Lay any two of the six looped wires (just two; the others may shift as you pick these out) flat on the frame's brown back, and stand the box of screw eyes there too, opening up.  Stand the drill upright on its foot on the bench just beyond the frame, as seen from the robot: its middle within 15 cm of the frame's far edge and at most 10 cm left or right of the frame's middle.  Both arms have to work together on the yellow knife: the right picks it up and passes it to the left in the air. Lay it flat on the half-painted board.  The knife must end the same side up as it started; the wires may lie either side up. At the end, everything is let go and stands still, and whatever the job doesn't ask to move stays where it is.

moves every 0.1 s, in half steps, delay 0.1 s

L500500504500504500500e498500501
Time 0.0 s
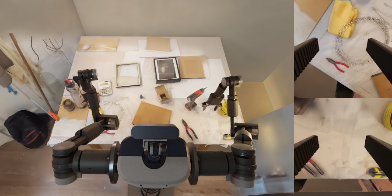C559 R615798400499600497600501498075e638765346 L403783404497600498575504566075e425760360

L507498512500514500500e499496503
L509498527503526501500e496496506
L512500540503538503500e492494508
L516500550502548504500e487492510
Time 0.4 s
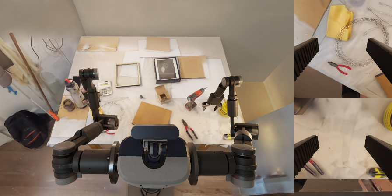C559 R615798401499600497600501498075e638765346 L403784408495600499584504554075e424760360

L522502558502556504500e484490513
L528506562502564506500e484488513
L533508562500570506500e482488514
L539514562500572504500e478486516
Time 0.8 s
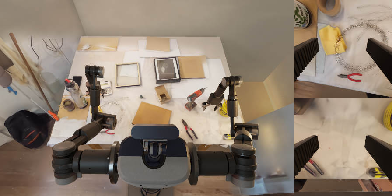C559 R615798401499600497600501498075e638765346 L408785422493600504599507510075e420758363

L542518558498574505500e476484516
L544524553495574504500e476482516
L543528545494572502500e478482516
L543534536494570502500e478484514
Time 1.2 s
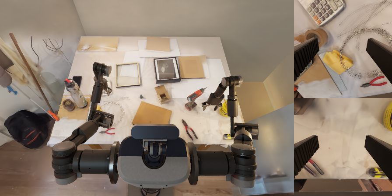C559 R615798401499600497600501498075e638765346 L417791435494600507588509454075e415755366

L543536530493568503500e478482514
L537538521492564501500e479482513
L530538516493556499500e481484512
L525538509493550499500e482486510
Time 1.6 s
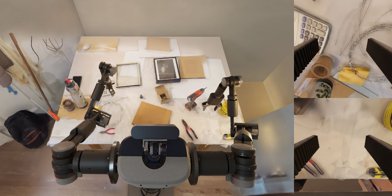C559 R615798401499600497600501498075e638765346 L426799441497600505553506416075e410752368

L521534504493544499500e485486511
L518530501493536499500e489486509
L513524499496528500500e492488508
L508516499496520500500e493492505
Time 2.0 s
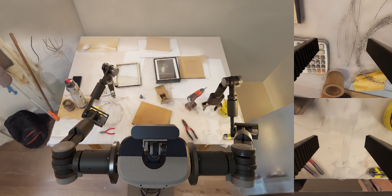C559 R615798401499600497600501498075e638765346 L430807443499600502524502403075e407749370

L506508498497512499500e498492505
L504498498e501496502
L504496498
L506496498
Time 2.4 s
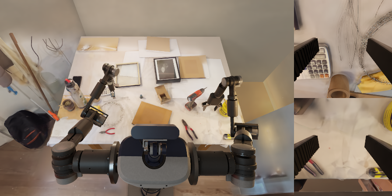C559 R615798401499600497600501498075e638765346 L431809443499600501517501401075e406749370

L506496498
L506498498
L502498499
hold
L492514492498498501500e495510493
L474540480500494500500e480532478
L470544476500492500500e476540473
L480524484e486520486
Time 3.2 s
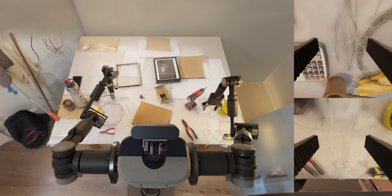C559 R615798401499600497600501498075e638765346 L429813440500600500519500402075e404752368

L494508496
hold
hold
hold
L500502500500500500460
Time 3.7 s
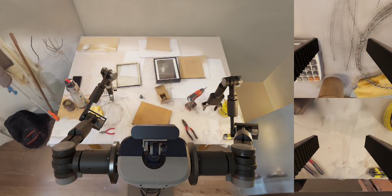C559 R615798401499600497600501498075e638765346 L427815439500600500520500402075e403754367

L500504500500500500460
L500504500500502500460
L500506500500500500474
L500506500500500500493
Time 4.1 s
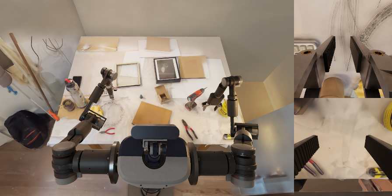C559 R615798401499600497600501498075e638765346 L427816440500600500520500402022e402754367

L499506498
L499506498
hold
L500504500
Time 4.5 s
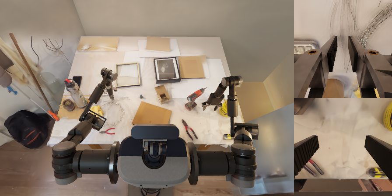C559 R615798401499600497600501498075e638765346 L427817439500600500520500402019e402755366

L500504500
L500504500
L500506500
L500506500
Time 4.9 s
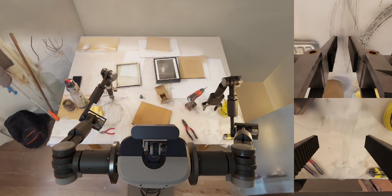C559 R615798401499600497600501498075e638765346 L427818439500600500520500402019e402755366

L500506500
L500506500
hold
L499504498
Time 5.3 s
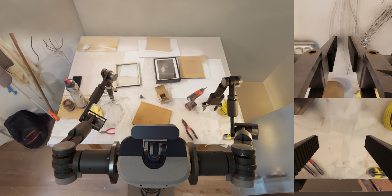C559 R615798401499600497600501498075e638765346 L427819440500600500520500402019e402755366

L500504500
L500504500
L500504500
L500506500
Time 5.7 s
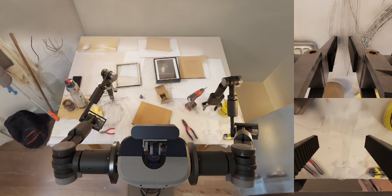C559 R615798401499600497600501498075e638765346 L427819439500600500520500402019e402755366

L500506500
L500506500
L500500500
L500500500
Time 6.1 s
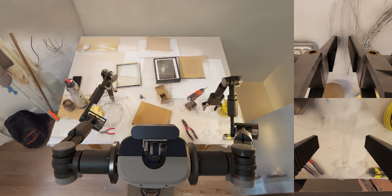C559 R615798401499600497600501498075e638765346 L427820440500600500520500402019e402755366

L500500500
L500498500
hold
hold
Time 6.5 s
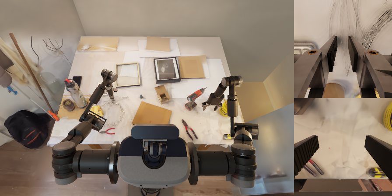C559 R615798401499600497600501498075e638765346 L427820440500600500520500402019e402755366

hold
L500500500500500500493
L501498502500500500493
L501500502500500500495
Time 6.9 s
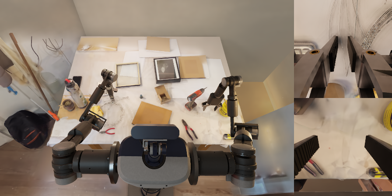C559 R615798401499600497600501498075e638765346 L427820440500600500520500402014e402755366

L500504500
L500504500
L501504502
L500500500
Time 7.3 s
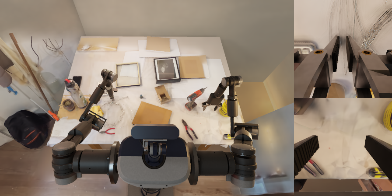C559 R615798401499600497600501498075e638765346 L427820440500600500520500402011e402755366

L500500500
L500500500
L500498500
L500496500
L500494500
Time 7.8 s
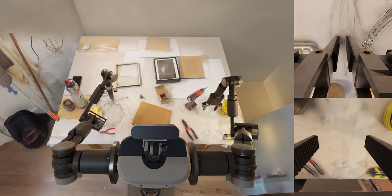C559 R615798401499600497600501498075e638765346 L427820440500600500520500402011e402755366

hold
hold
hold
L501502502
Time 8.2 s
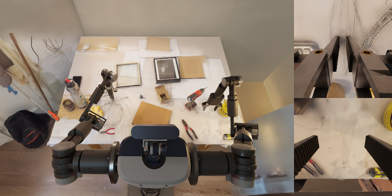C559 R615798401499600497600501498075e638765346 L427820440500600500520500402011e402755366

hold
L500502500500500500511
L500504500500500500511
L500502500500500500508
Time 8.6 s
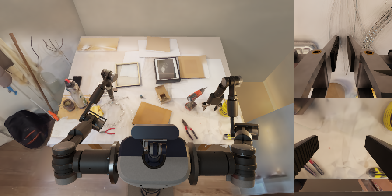C559 R615798401499600497600501498075e638765346 L427820440500600500520500402017e402755366

hold
L500496500
L500492500
L498496501500500500492
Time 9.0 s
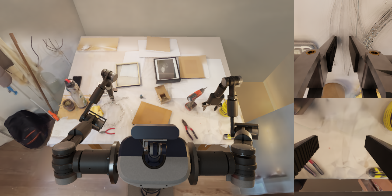C559 R615798401499600497600501498075e638765346 L427820440500600500520500402021e402755366

L497500503500500500492
L495500504500500500494
L497498503
hold
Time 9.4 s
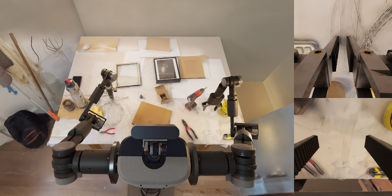C559 R615798401499600497600501498075e638765346 L426819440499600500520500402012e402755366

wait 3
L500502500
L499504498
L499506498
L500506500
hold
